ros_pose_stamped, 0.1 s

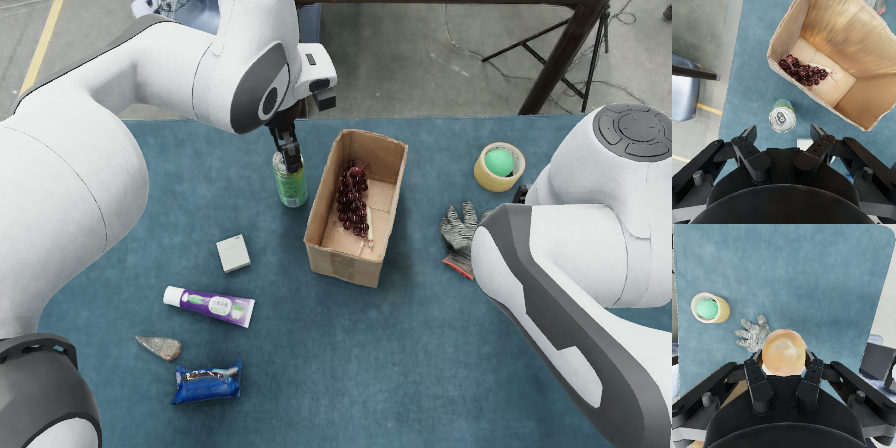R 505 -280 216, 3 -9 -100, -98 -21 -1, 60. L 676 103 194, 0 0 -100, -92 -40 1, 85. Camera 255 -7 871, 39 2 -92, 6 -100 0
right_pose: {position: {x: 0.5054, y: -0.2801, z: 0.2163}, orientation: {x: 0.776, y: -0.628, z: 0.042, w: 0.026}}
right_gripper: {position: 0.0602}
left_pose: {position: {x: 0.6761, y: 0.1034, z: 0.1941}, orientation: {x: 0.837, y: -0.548, z: -0.001, w: 0.003}}
left_gripper: {position: 0.0846}

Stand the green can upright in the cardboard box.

right_pose: {position: {x: 0.5229, y: -0.2822, z: 0.2316}, orientation: {x: 0.790, y: -0.612, z: 0.018, w: 0.013}}
right_gripper: {position: 0.0203}
left_pose: {position: {x: 0.6732, y: 0.1048, z: 0.1969}, orientation: {x: 0.834, y: -0.551, z: -0.001, w: 0.002}}
